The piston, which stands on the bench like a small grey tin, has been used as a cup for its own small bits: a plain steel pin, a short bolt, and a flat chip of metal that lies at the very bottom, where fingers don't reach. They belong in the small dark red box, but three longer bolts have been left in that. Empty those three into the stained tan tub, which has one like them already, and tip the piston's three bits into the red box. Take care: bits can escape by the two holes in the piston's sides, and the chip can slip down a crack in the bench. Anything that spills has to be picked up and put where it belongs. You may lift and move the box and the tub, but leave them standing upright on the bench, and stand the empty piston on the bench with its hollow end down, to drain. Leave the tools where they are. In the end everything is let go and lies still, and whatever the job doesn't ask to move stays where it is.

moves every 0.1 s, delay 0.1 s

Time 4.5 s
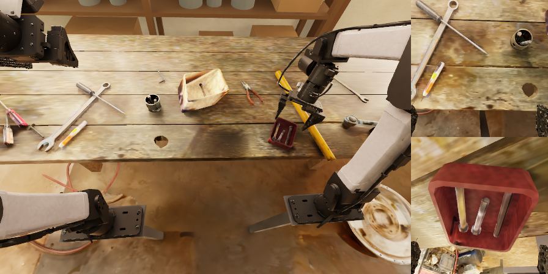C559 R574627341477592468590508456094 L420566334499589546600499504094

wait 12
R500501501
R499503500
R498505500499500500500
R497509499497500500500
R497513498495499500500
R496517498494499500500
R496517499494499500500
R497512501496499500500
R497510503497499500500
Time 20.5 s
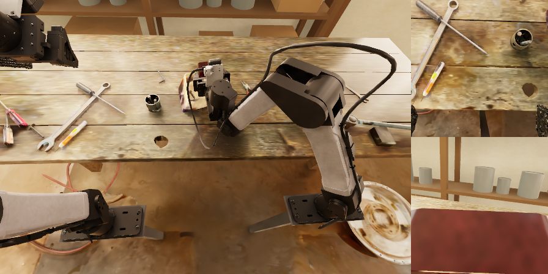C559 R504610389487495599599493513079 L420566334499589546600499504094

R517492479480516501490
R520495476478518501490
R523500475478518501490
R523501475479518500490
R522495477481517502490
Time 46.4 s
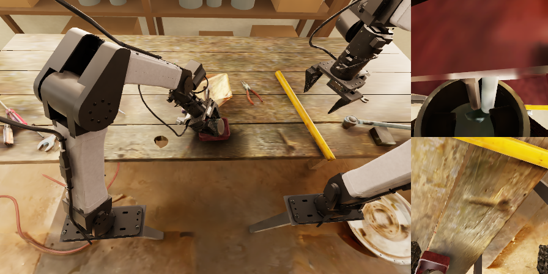C559 R584600343494600496546499411093 L515631337571565474532503595054

L508469500494502471490
L507468500495502472490
L505468500495502472490
L504469499494502472490
L503468500494502473490
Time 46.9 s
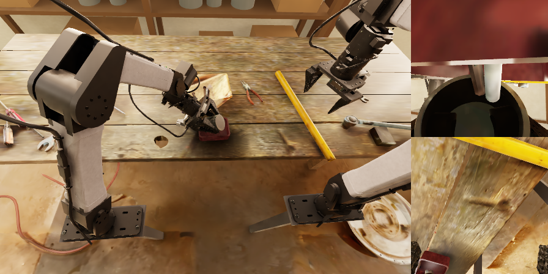C559 R584600343494600496546499411093 L515627337583548472531502595054

L501469500495503474490
L501472500495503477490
L500477499495503479490
L500482497496502483490
L500486496496502486490
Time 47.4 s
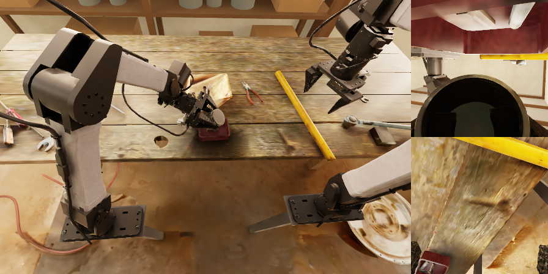C559 R584600343494600496546499411093 L514622338589535472530501595054

L500487496496502488490
L501485498497503488490
L501485498498503488490
L501486498498503488490
L501486498498503488490
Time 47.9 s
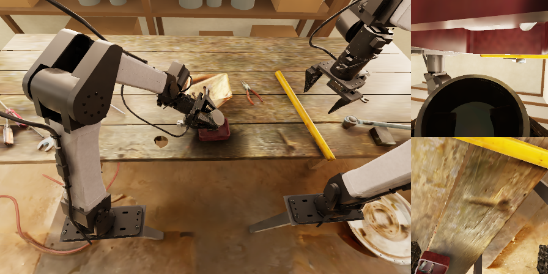C559 R584600343494600496546499411093 L514622338590534472530502596054

L501487498498503489490
L502490497498503491490
L502493496498502493490
L502496496498502495490
L501499497498501497490
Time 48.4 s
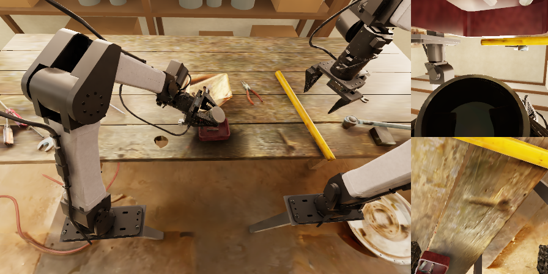C559 R584600343494600496546499411093 L514619338592527470531499595054

L501501497
L500502497
L500503498
L500503498
L500503499
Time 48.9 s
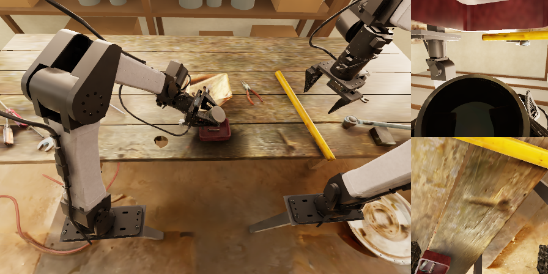C559 R584600343494600496546499411093 L514618338592524470532499595054

L500503499
L500503499
L500503499
L500503499
L500503500
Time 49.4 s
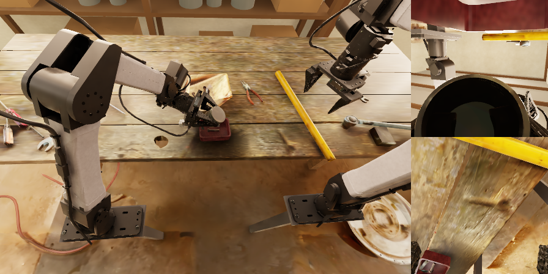C559 R584600343494600496546499411093 L514618338592524469532500595054

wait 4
L499499500
L499497499500500501490
L493496496499501505490
L487494493499502508490
L477491495501504514490
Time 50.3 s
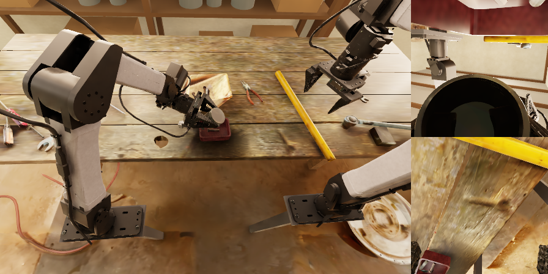C559 R584600343494600496546499411093 L514619336592524468532503595054

L468488499505505518490
L458489506509506521490
L452495505509507524490
L461499500506506521490
L460505499506507521490
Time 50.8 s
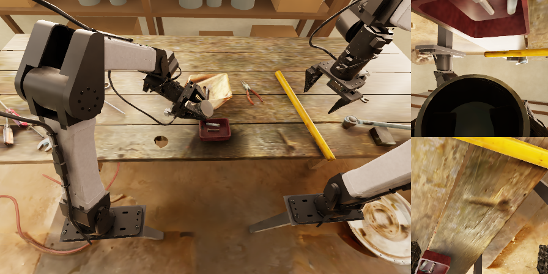C559 R584600343494600496546499411093 L501614342584545470534500594054

L457508500506507523490
L463505502506507520490
L458506506507507521490
L455509505507509522490
L461509503505509519490
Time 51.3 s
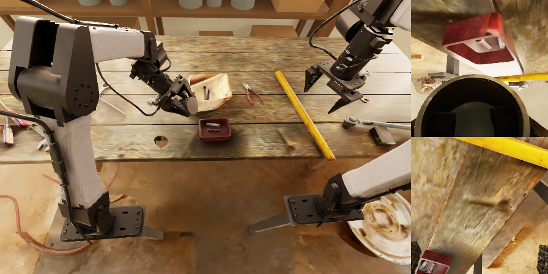C559 R584600343494600496546499411093 L489617346571564471538499592054

L457511504506511520490
L454512504507513522490
L462510501506512518490
L459510502507514519490
L456512503508516520490
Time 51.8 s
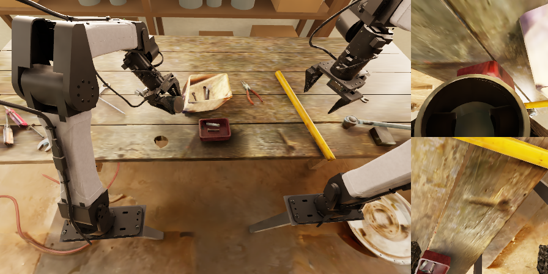C559 R584600343494600496546499411093 L478621350557577472546498589054

L452514507510519521490
L449515509511521522490
L452516508510522520490
L456516508510522519490
L466510505507517515490
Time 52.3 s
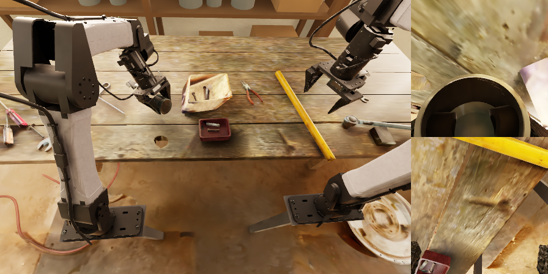C559 R584600343494600496546499411093 L464628354535590475563497578054

L472510506507514512490
L476513507507512510490
L479511506505509509490
L482515502503507508490
L484516500501505507490
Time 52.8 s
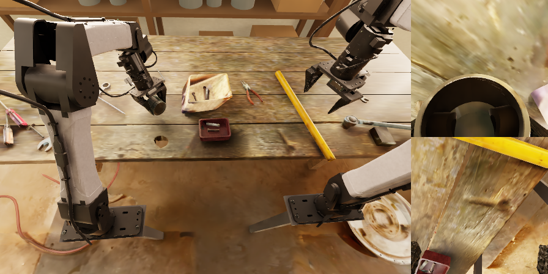C559 R584600343494600496546499411093 L460631356528593478570496571054

L486515499501504506490
L486514499501504506490
L487512500501504506490
L487512500500504506490
L487510500500503506490
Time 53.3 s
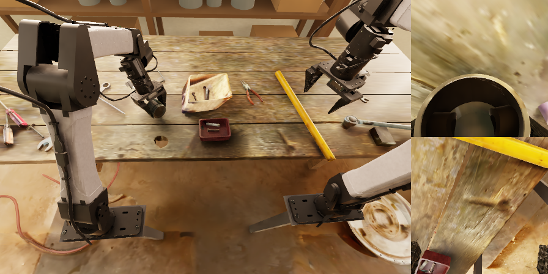C559 R584600343494600496546499411093 L459635356527594478571496570054

L487510497500503506490
L487509496499503506490
L487507496499503506490
L487505498500503506490
L487505498500503506490
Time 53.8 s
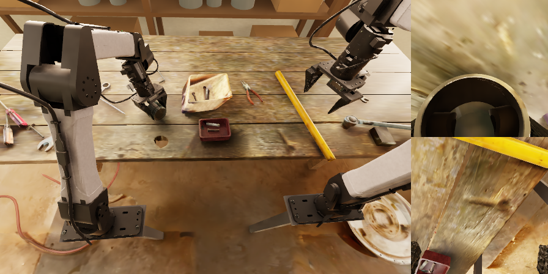C559 R584600343494600496546499411093 L459637356527594477571497570054

L487504498500503506490
L487504498500503506490
L487503497500503506490
L487503497499503506490
L489502498499503505490
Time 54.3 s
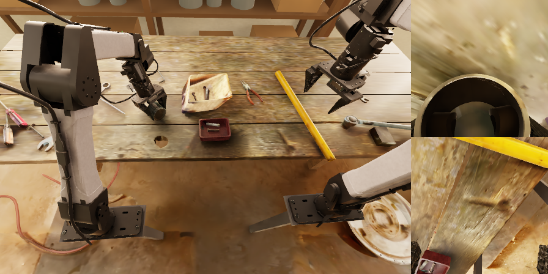C559 R584600343494600496546499411093 L458638356525594477571498570054

L492501498500503504490
L496500498499502502490
L497500498
L498500498
L498500498
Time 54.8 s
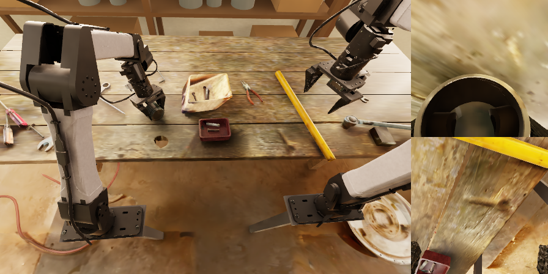C559 R584600343494600496546499411093 L457639356523594477573499568054

L498500499
hold
hold
hold
L501500501500500500531
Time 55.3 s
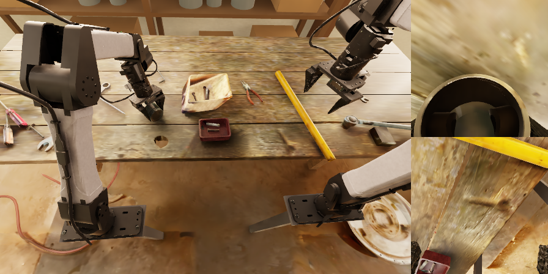C559 R584600343494600496546499411093 L456639355521595476573501568054

L501500501500500500531
L501499501500500499526
L503497501
L503496502
L502496501
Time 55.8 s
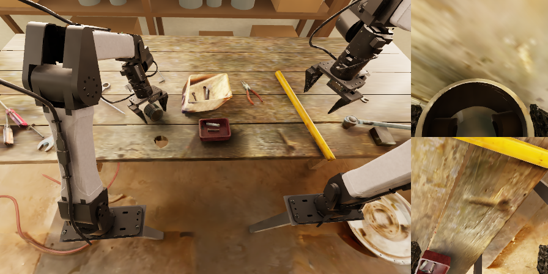C559 R584600343494600496546499411093 L455639355520595475573502568084

L500495502503499501500
L499494502504499503500
L496489505509498509500
L495484508514498513500
L495479511520497517500
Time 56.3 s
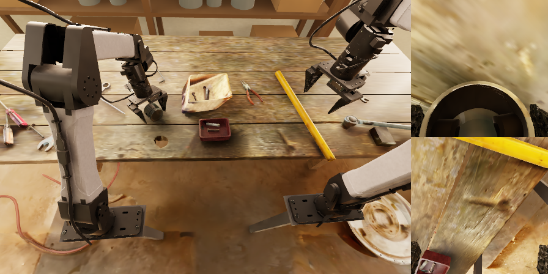C559 R584600343494600496546499411093 L454639355517596476573504568084

L498475516526497518500
L499478518529497519500
L497482519529497519500
L496486519529496520500
L496487520530496520500
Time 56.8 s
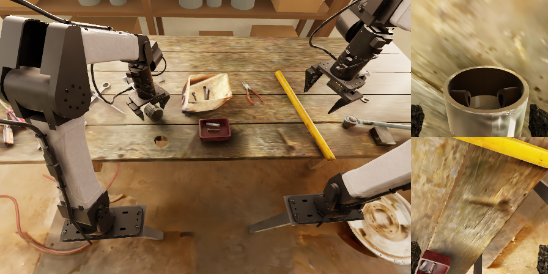C559 R584600343494600496546499411093 L453634355495600496574506567084

L496486520531496520500
L496483521532496519500
L496481522533496519500
L496480521534495518500
L497479520535496518500
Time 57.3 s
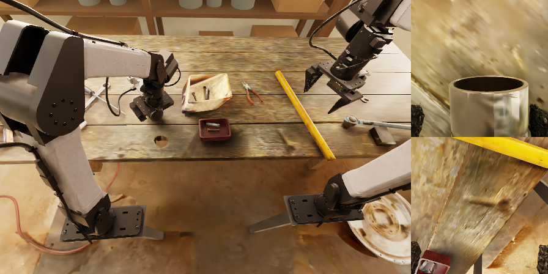C559 R584600343494600496546499411093 L452635355471593520574509566084

L497477520535496518500
L498476520535496517500
L499474520536496516500
L500478517534496514500
L501481516533497512500
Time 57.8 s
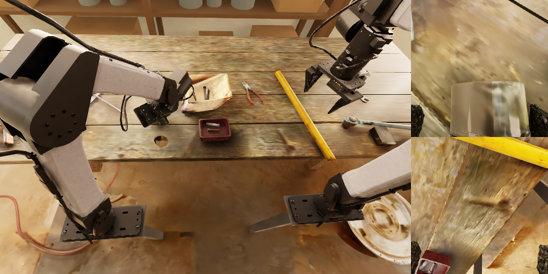C559 R584600343494600496546499411093 L452634356450576543574511566084

L502487514529497509500
L501494512525497507500
L502497510520497505500
L501501506515497503500
L501500504513498502500
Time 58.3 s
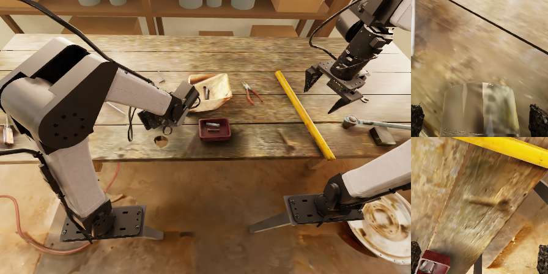C559 R584600343494600496546499411093 L452634358443559557574507567084

L500501502511498502500
L500502501510498502500
L500503500508498502500
L500503499508499501500
L500500499508499501500
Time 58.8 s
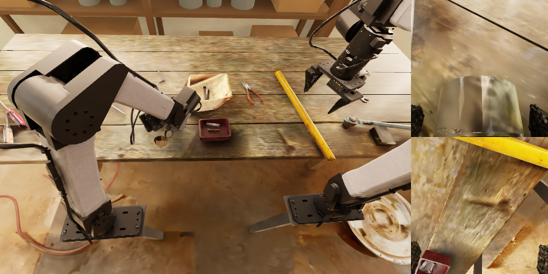C559 R584600343494600496546499411093 L452636358441556558573507568084

L500498500508499500500
L501497501508499500500
L501496501508499500500
L501497501507499500500
L501497501507499500500
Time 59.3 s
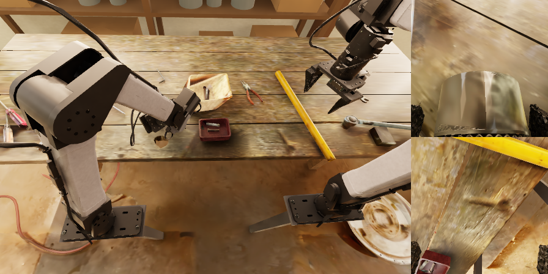C559 R584600343494600496546499411093 L451637358440555559573507568084

L501497501506499500500
L501496502506499499500
L501497502504499499500
L501498502
hold
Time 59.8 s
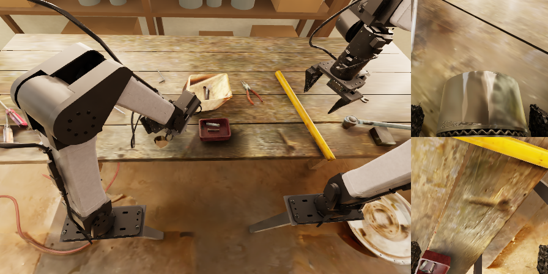C559 R584600343494600496546499411093 L452636358440551561573504568084

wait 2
L501500500
L501500499
L502500497
L502500495499499500500
L504500493
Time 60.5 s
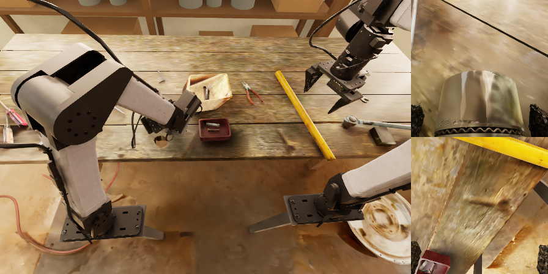C559 R584600343494600496546499411093 L452636358440551562573502569084

L504500492
L505500491
L505499491
L505499491
L505499492498499502500
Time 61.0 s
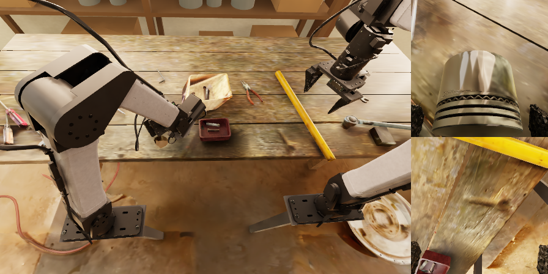C559 R584600343494600496546499411093 L455636355441551562573500569084

L504499494498499502500
L503499495498499502500
L501498497498500503460
L500498497497500503460
L498497497497500503460
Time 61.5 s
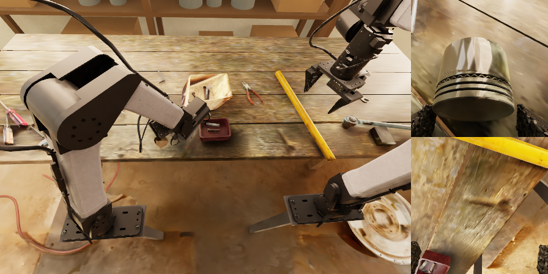C559 R584600343494600496546499411093 L458636354441551563572499569059

L497495497496500503460
L497492496494500502460
L498489495491500500460
L500487494488500496490
L502485494485500491490
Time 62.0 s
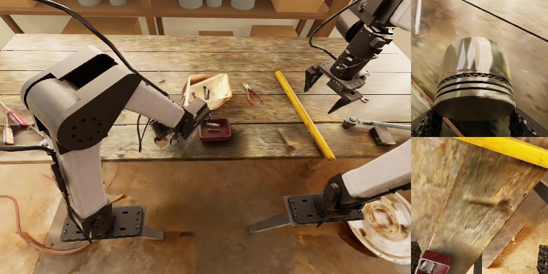C559 R584600343494600496546499411093 L457636353440553560573504569054

L503485493482500485490
L503486493480499481490
L501487493478499480490
L502489492476500480490
L503490490476501480490
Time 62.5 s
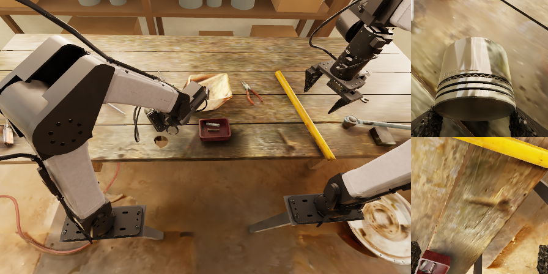C559 R584600343494600496546499411093 L459634353452574546571502570054

L505490488476502479490
L506492486475503478490
L507493484474503477490
L508494483474504476490
L510495481473504475490
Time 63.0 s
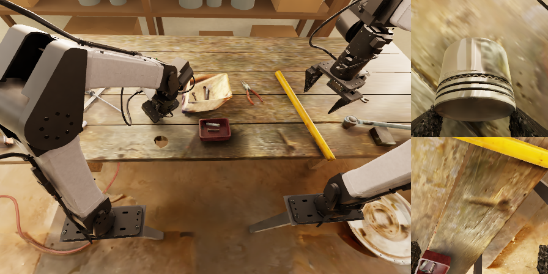C559 R584600343494600496546499411093 L459631354470592527569501572054

L510496481474504475490
L510497481474504475490
L510499481474504476490
L510498481474504476490
L511498480473504475490
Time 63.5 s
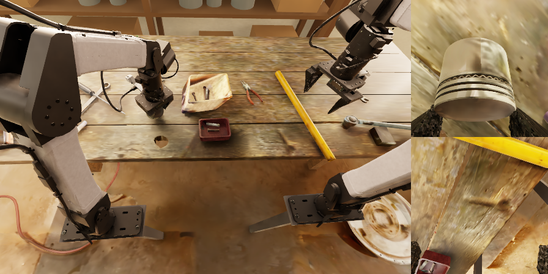C559 R584600343494600496546499411093 L459630353494600506568500573054

L511498478473503474490
L511497477472503473490
L512497475472503472490
L512498476473503473490
L512499477475502475490
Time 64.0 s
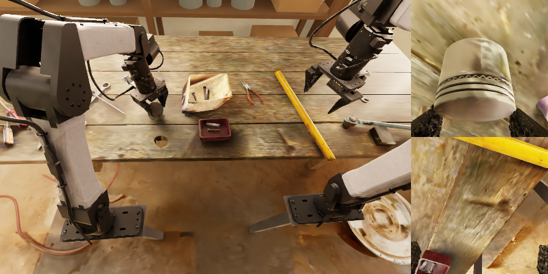C559 R584600343494600496546499411093 L459630354518597485568499573054

L511503480478502479490
L509507483482501482490
L508512485486501486490
L506516487489501490490
L505518489491502492490
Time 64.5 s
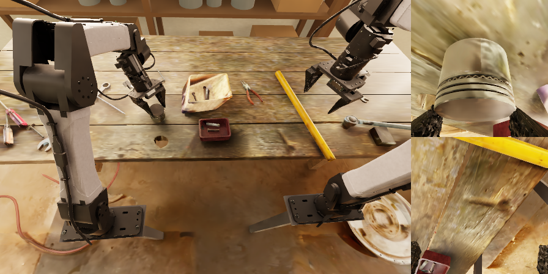C559 R584600343494600496546499411093 L460631354534590474567497574054

L504520489491502494490
L503523489492502496490
L502526489492502497490
L501526490493502497490
L501528489493502497490
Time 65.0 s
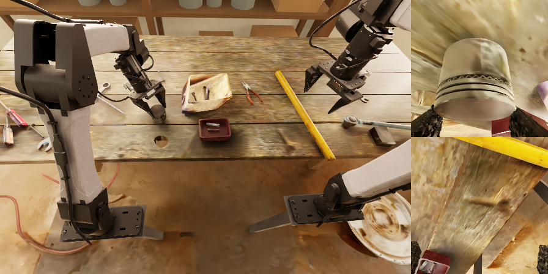C559 R584600343494600496546499411093 L461631353536589472566496575054

L501530489492502497490
L500530488492502498490
L500531487492503498490
L499530487492503499490
L499530487492503499490
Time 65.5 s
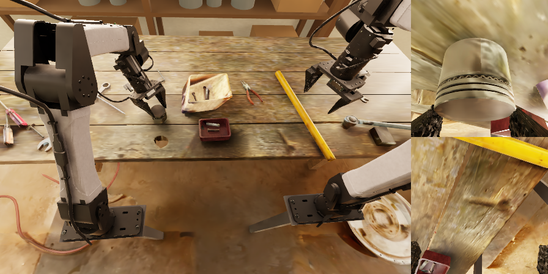C559 R584600343494600496546499411093 L461631353538588472566496575054

L499530487492503499490
L499530487492503499490
L499530487492503499490
L499530487492503499490
L499530487492503499490
L499530487492503499490
L498521488491501501490
L497512488490500504490
L498508495494500503540
L500503500497501503540
L500500499497501502533
L502491500499500500500
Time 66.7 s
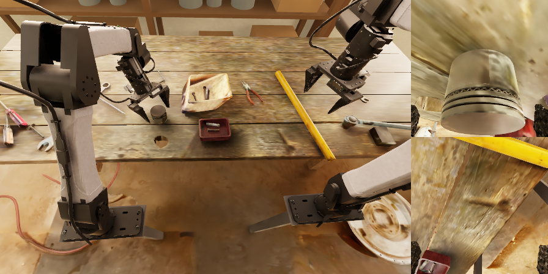C559 R584600343494600496546499411093 L460633353533589469567501574092

L500483499500499501500
L498478496500500503500
L493466494503503506500
L488455493506505508500
L481443489509509510500
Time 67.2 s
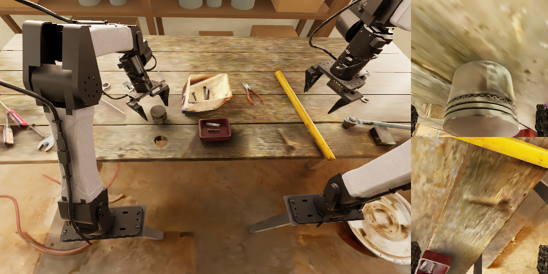C559 R584600343494600496546499411093 L457632355523593473569504573093

L476435487512512511500
L475435485513514510500
L476440482512514509500
L481451481509512506500
L485461480506510504500
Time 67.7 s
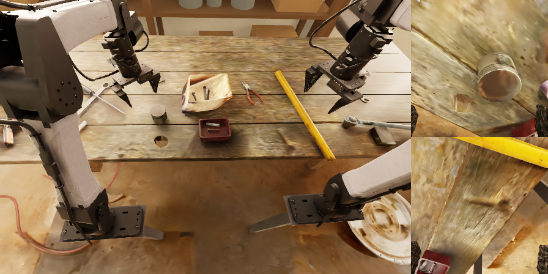C559 R584600343494600496546499411093 L449612355507599491576501565093

L490473480501508502500
L494482480499506500500
L497487481497504499500
L499488482497503498500
L500487484498503497500
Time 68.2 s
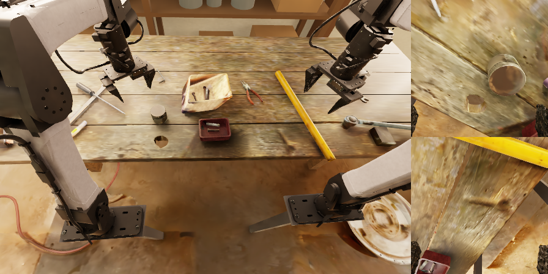C559 R584600343494600496546499411093 L446609354502600495579502561093

L500487484498503497500
L501487484498503497500
L502488486498502497500
L502493490498501497500
L502499494498500498500
